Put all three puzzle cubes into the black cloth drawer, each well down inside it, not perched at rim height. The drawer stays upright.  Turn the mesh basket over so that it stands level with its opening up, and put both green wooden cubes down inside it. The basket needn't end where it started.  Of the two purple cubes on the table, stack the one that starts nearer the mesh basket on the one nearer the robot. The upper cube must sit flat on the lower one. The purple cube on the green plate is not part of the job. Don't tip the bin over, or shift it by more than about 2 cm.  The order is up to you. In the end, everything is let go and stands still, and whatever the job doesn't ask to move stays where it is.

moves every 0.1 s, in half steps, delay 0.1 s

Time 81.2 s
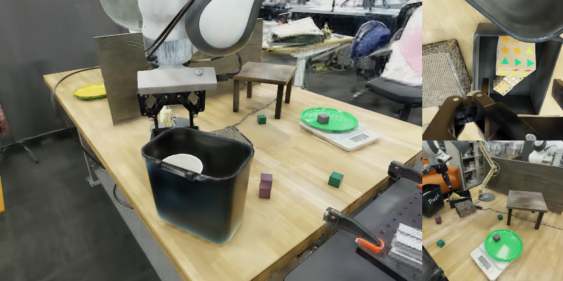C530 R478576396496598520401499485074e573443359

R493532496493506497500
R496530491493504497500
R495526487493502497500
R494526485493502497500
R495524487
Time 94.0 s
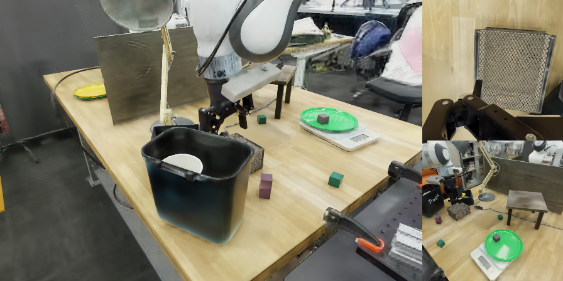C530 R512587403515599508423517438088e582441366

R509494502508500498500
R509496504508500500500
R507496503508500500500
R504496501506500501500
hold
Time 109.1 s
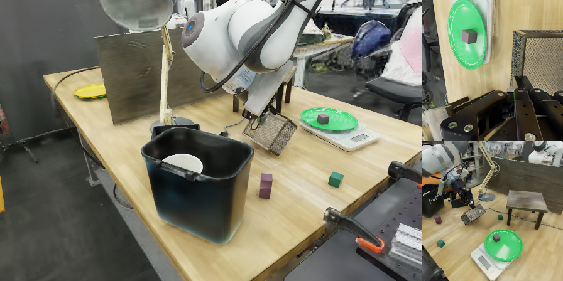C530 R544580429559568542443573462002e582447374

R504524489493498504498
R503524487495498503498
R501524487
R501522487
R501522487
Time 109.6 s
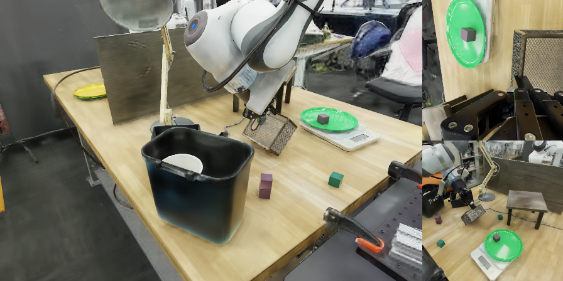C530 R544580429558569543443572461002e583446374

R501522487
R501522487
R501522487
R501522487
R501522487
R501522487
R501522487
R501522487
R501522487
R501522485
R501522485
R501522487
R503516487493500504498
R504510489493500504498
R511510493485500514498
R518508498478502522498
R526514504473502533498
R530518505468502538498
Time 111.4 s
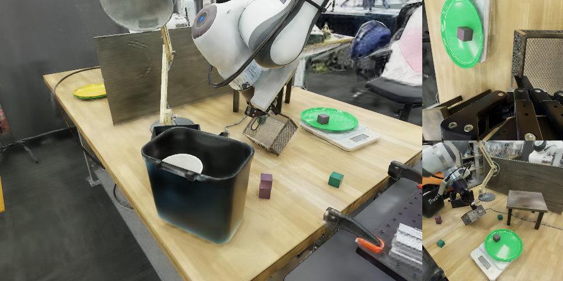C530 R545581431553575540439567457002e586444373

R530524503467502541498
R527528502467502541498
R524534498467502541498
R519538495467500541498
R515544494467500541498
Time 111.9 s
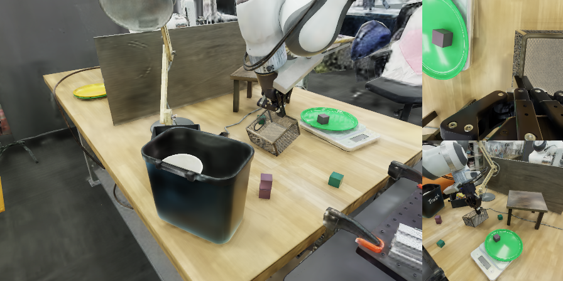C530 R552586435531592524425539447002e599440374

R511544493468500538498
R503538493474500529498
R497534495479500524498
R492532494482500519498
R490530492483502516498
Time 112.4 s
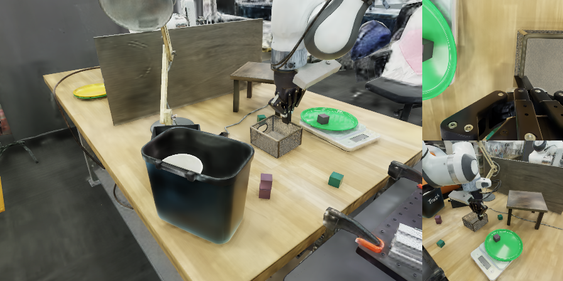C530 R556592436511599510420515442002e608441379

R487532491483502516498
R487530489485502514498
R485530489488502509498
R485530487489500505498
R482530486490500502498
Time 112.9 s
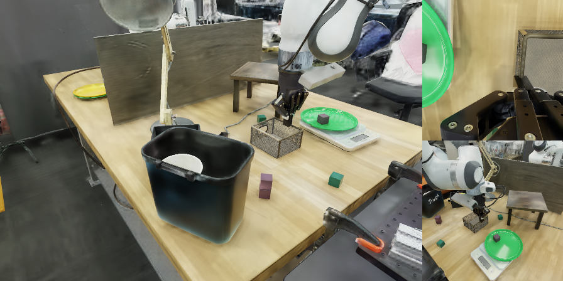C530 R557594437504600506419507442002e612443382

R482532486490500502498
R482532486490500502498
R482532486490500502498
R482532486490500502498
R482532486490500502498
R482532486490500502498
R482532486490500502498
R482532486490500502498
R482532486490500502498
R482532486490500502498
R482532486490500502498
R482532486490500502498
R482532486490500502498
R482532486490500502498
R492518492490500502498
R501506498490500502498
R501506498490500502520
R501506498492502502520
R500506498494502501518
R495504497494502501508
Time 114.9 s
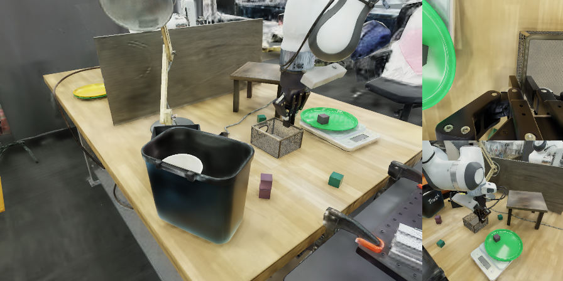C530 R558595437503600504419505442018e613444382

R491500498
R491500498
R494500499
hold
hold
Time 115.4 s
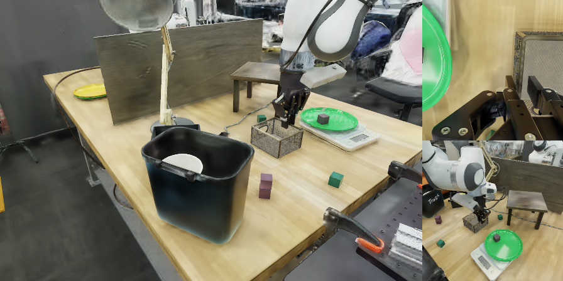C530 R557595436502600502419503442021e614444383

R501500504
R501500504
R501490504
R500480502
R496450509504504501500
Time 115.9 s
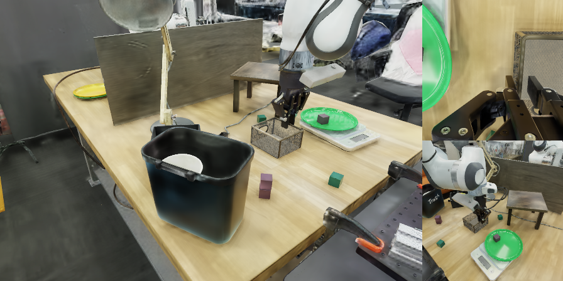C530 R557594436502600501418502442021e614444383

R494422518507508503500
R484434545516524506507
R477456567525536509507
R466486582532548513511
R453508589537554516505
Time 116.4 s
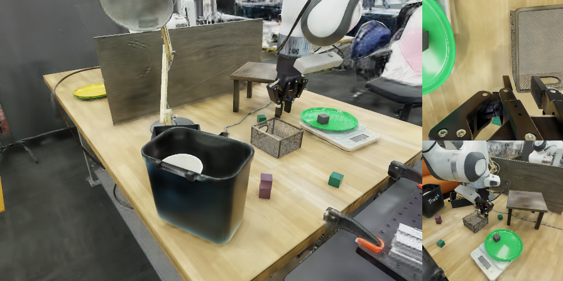C530 R553586445497600509411501455030e612442380

R446520593541556515509
R438526595541556515505
R446522575532542513506
R455516552521528511500e426526509
R471508532513514509500e451516503
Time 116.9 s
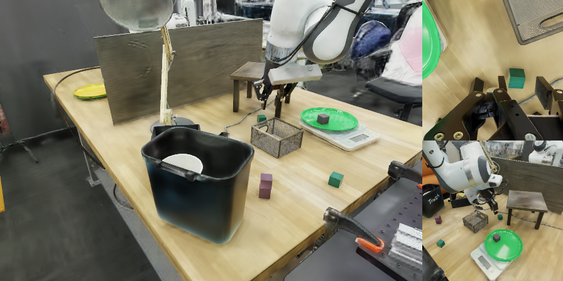C530 R546589459498596529402503482040e602446383

R484502518510508508500
R488498511508504506500
R491496504506502507500
R490496502503500505500
R490496500503500505500
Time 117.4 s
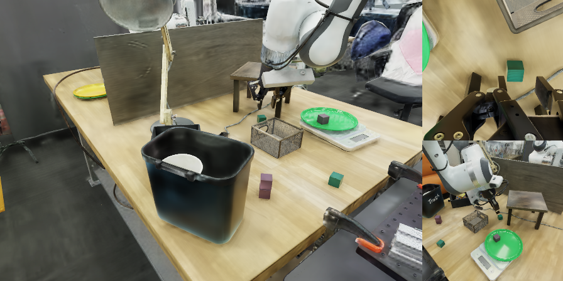C530 R544590462498595532401502487040e597448383

R492498500
R494498499
R496500499
hold
hold
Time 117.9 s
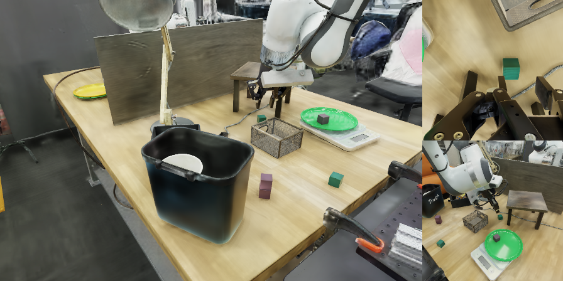C530 R543590462496594533401500487040e596448383

hold
hold
R502524508500494500500
R502546516500490500500
R500576527500490500500
R496596534500490500500
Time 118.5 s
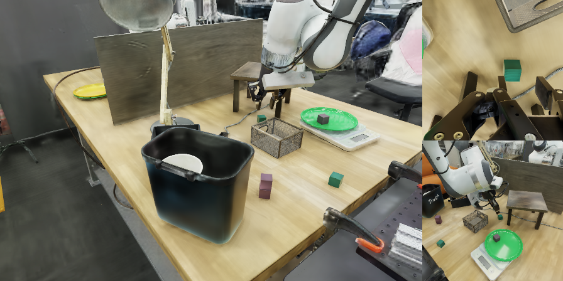C530 R544592462495594534401501484040e596450385

R489584531500494502500
R486564526
R485536522
R488514517
R491502513
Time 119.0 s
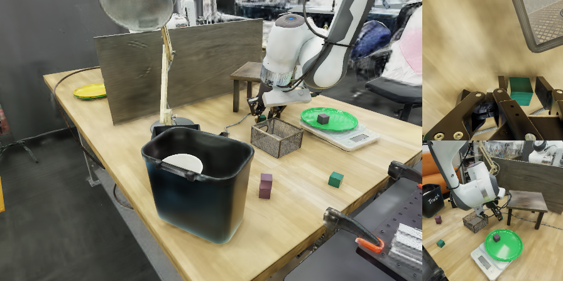C530 R544605466494594533402500481040e592459392

R494496510
R497496507
R497498505
R499498502500500500460
R499500502500500500460
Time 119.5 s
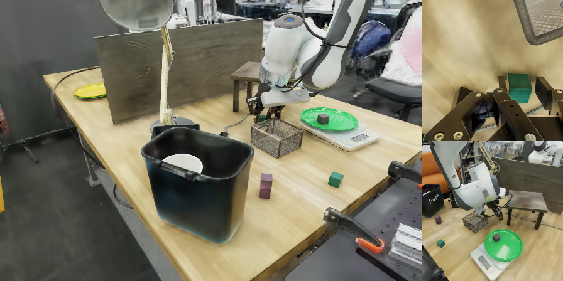C530 R543605467493594533402500481038e592460392

R498500500500500500463
R500500500500500500473
R500502500500500500474
R500502500500500500474
R500500500500500500474
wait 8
R498480492
R499458486
R499418469500490500490
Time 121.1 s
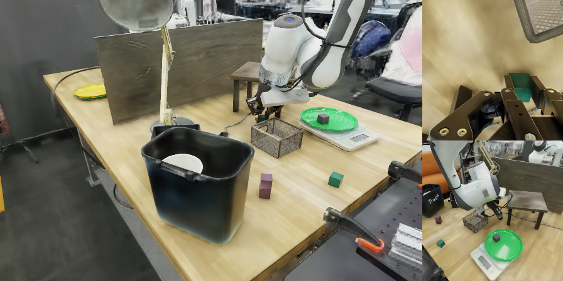C530 R543605467493594534402500481026e592459392

R503380452500482498490
R517358426497470497490
R533352406499462494490
R548384372498458492490
R554420345498456490490
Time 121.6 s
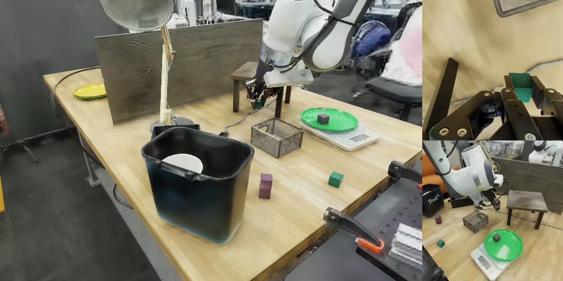C530 R538587462485593533406496467026e599449385

R552472329498456490490
R547506326498458492490
R540520367499468494490
R530520411499480496490
R516514455500492498490e472498486
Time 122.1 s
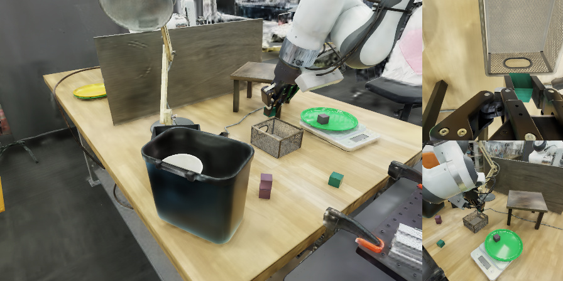C530 R544585436480594528417499444026e602439374

R508510480e474504496
R501526494
R496544499
R495564505
R495576512
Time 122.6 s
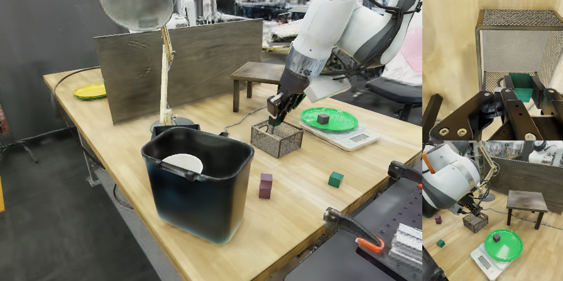C530 R546589431480594527419500441026e599441376

R491564514
R491550513
R491528513
R490512511
R492502510
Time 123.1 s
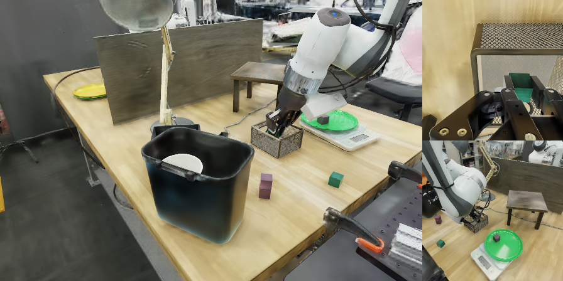C530 R546601431480595526419499442026e600448385

R494496510
R496494507
R497494507
R499494506
R499496504
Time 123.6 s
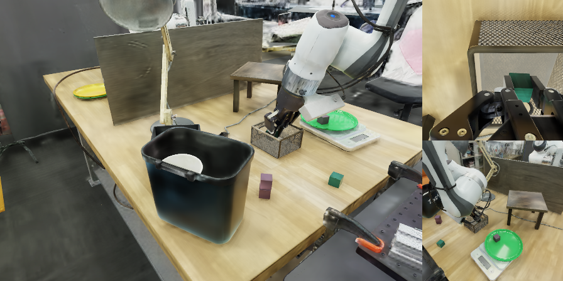C530 R545601432480594527418499442026e601449386

R500496502
hold
hold
hold
R503500497
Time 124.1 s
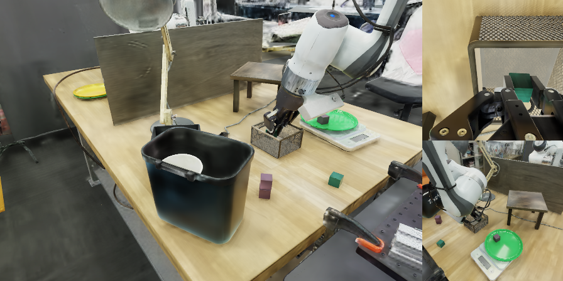C530 R545600432480594528418499442026e601449386

R503500497
R503500497
R503498497
R503498497
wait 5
R500498500502500500514
R500498500502500500509
R500496500502500500509
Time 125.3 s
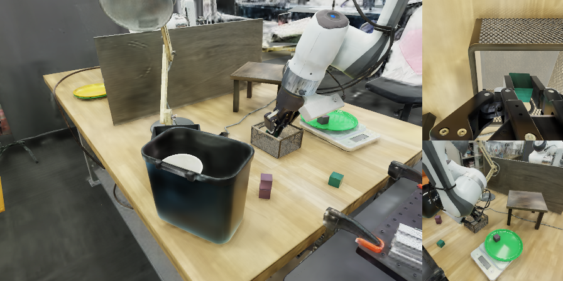C530 R546600432480594527418500442029e602449386

hold
hold
hold
hold
hold
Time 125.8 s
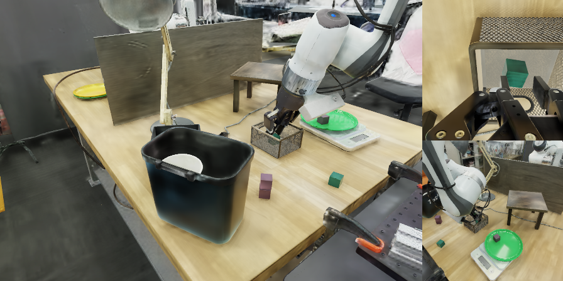C530 R546600432480594528418500442034e602448386

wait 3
R500492500
R500482500
R500444500
R500410498
R502410481496494499500
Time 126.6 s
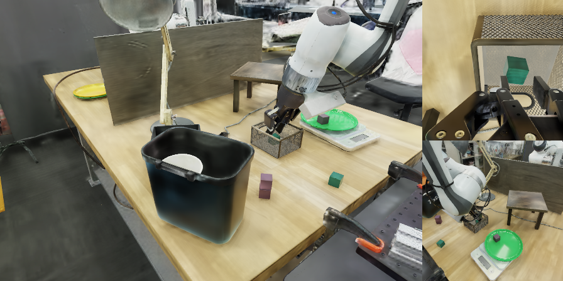C530 R546597433481594528418500443034e602447384

R506422472495492497500
R511448467495490495500e524450437
R522462456490490494500e551456447
R536472454489488490500
R560486430484484483505
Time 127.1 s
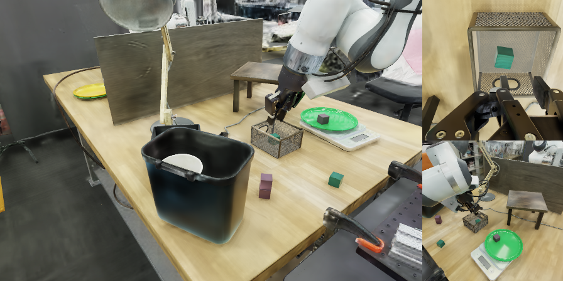C530 R545587428482595524419499442034e602438372

R574494406478480478505
R582502388474476475507
R584504379473474473500
R587504381473474472506
R583502384475474471500
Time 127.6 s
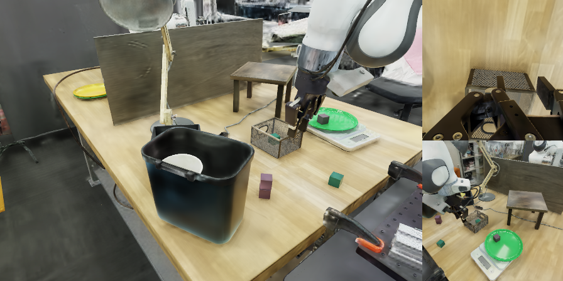C530 R557588408493600505426498433043e610432362

R582502388477474471505
R580502395479474470500
R562500432488478476500
R538494470498484484500
R514490505503490493500
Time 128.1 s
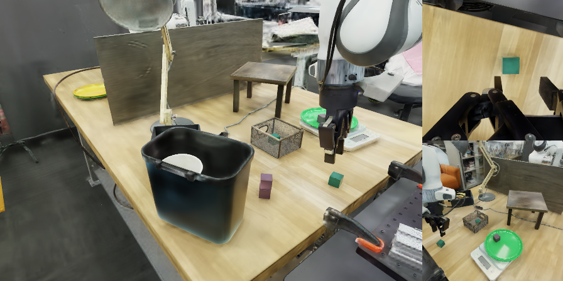C530 R572590384512598487434498425048e603427346

R494488516504492501500
R480490519503494505500
R474490519501496506500e502500500
R473490517502496508500
R471490517502496508500
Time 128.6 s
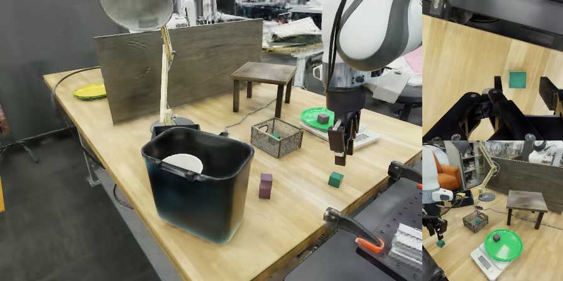C530 R576590383517598488436502423048e599427340

R473490517502496508500
R479492517
R487494513e506500507
R494498508
hold
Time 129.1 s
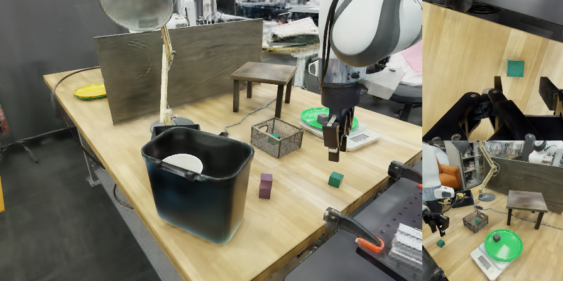C530 R573589385514598490437500422048e599427340

R500504498
R501504496
R499504496
R499504494
R499504496
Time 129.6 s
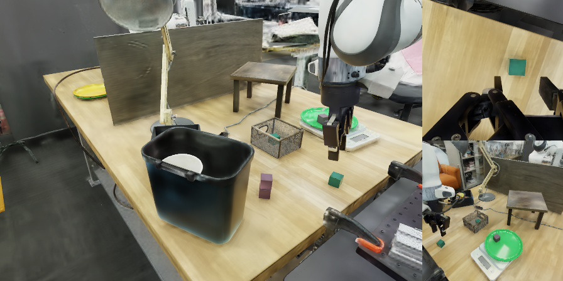C530 R573588386514599490439500421048e599427340

R499502496
hold
hold
hold
hold
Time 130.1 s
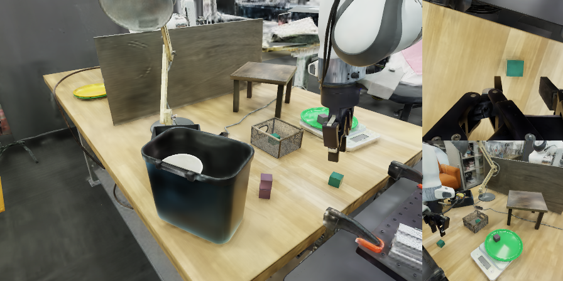C530 R572589385513598489438500422048e601427342

R501524498
R504548493500502500500
R507580488e592552704
R503610479495506505500e581578738
R497610472491506506500e562582718
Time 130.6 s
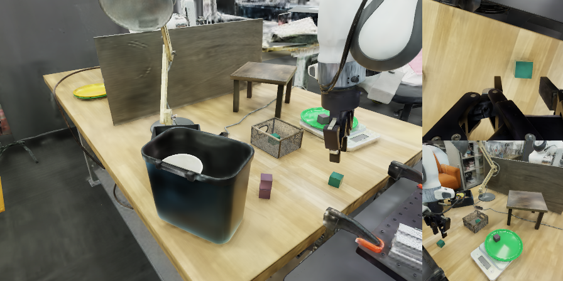C530 R574592387516599494439505421048e605429352

R497604470489506505500e538580686
R500584473490506502500e517568640
R496558484492504502500
R490528500
R488510511
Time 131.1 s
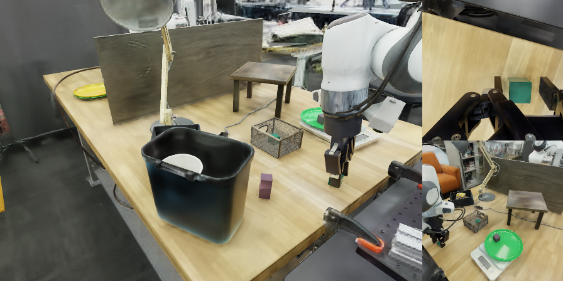C530 R575605381513598487436499423048e612438374

R491502513504498499460
R495500512504498499460
R496500509501498498460
R499500506501498498465
R503500503500500498474
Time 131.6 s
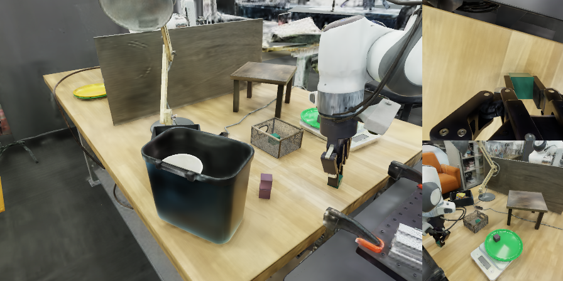C530 R574605383513599489436500423026e611439375

R504500501500500498474
R504500501500500498474
R506500499
R506500499
R504500499
hold
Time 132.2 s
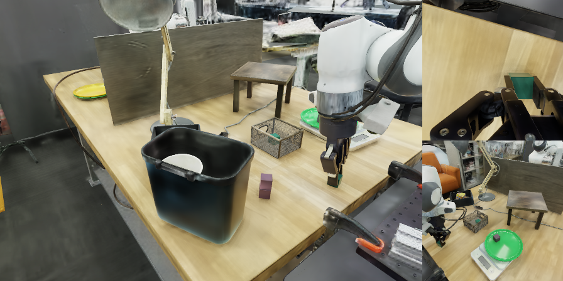C530 R574605383513599489436500423025e611438375

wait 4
R500476502
R499450504
R487414530500504500490
R484386553504508499490
R478386588507512496490e466436350
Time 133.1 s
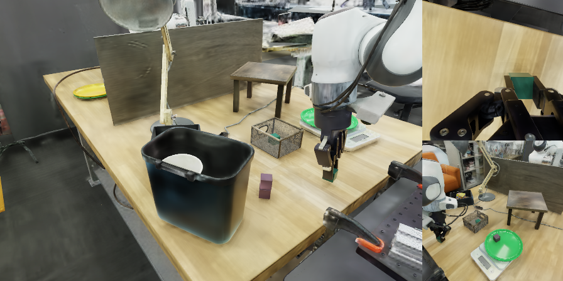C530 R569599384511598485433496426025e612436371

R475398613509516494490e469458394
R462428634509516494490
R446456644507518496490
R430480646502520500490
R420500647497524503490
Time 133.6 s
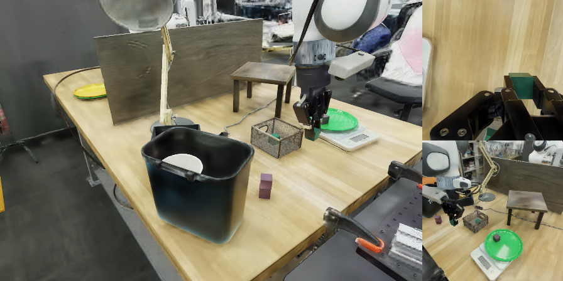C530 R562583405513599489426502433025e610431359

R424516623495522503490
R432526604493520504490
R455532568494512501490
R473532541496508501490
R485548522
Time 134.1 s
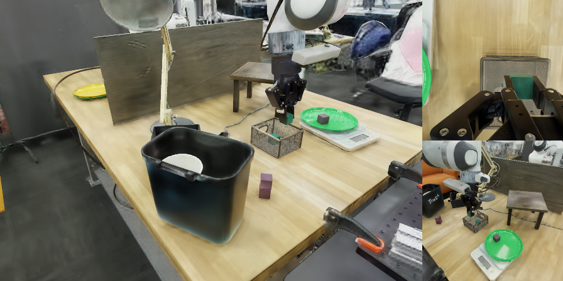C530 R551584424510598486419500441025e613440377

R493562514
R495576512
R491584513e478550555
R487572515e480544544
R487556515505500503490
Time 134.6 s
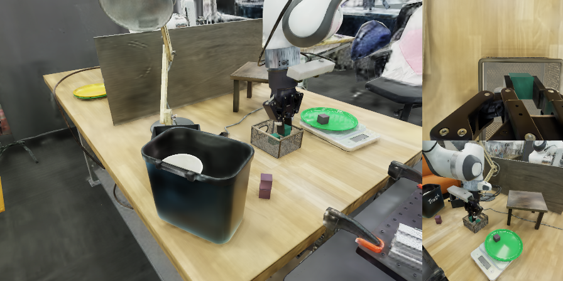C530 R552596424512598483419500442025e612446385

R488536517507500503490
R488522519507500504490
R488514519507500504490
R490510517507500504490
R492508516507500503490
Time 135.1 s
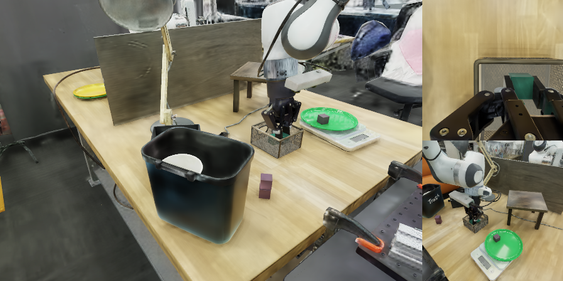C530 R551599424511598483419500442025e611450388

R491508514507500503490
R491508514507502503490
R491508514507502503490
R493506512
R496504507
R497502505
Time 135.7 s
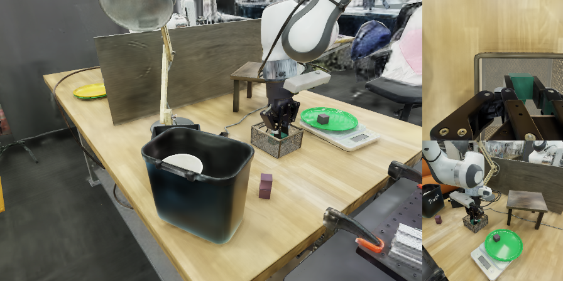C530 R550600426511598486418500442025e610450389

hold
hold
hold
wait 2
R500500498498500500528
R500500498498500500528
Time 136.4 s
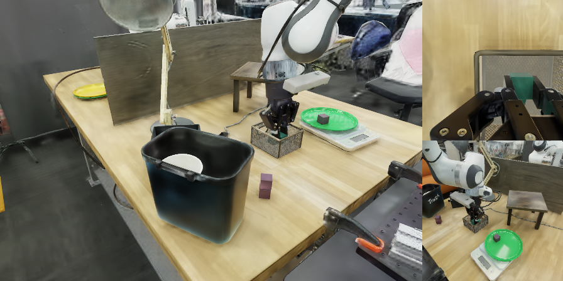C530 R550600426510599486418500442025e610450389

R500500498498500500528
R500500498498500500519
R500500498500498500511
hold
hold
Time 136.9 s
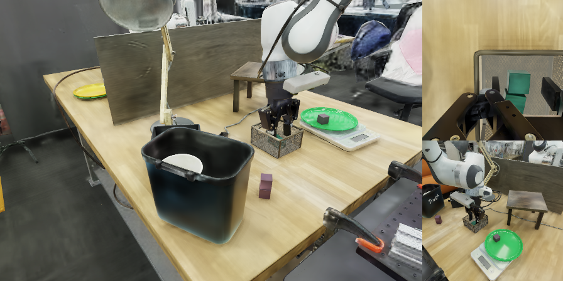C530 R550600426510599486418500442053e610450389

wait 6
R502490500
R502480500
R502446500
R504414501
R514380497
R526362488
R539354472
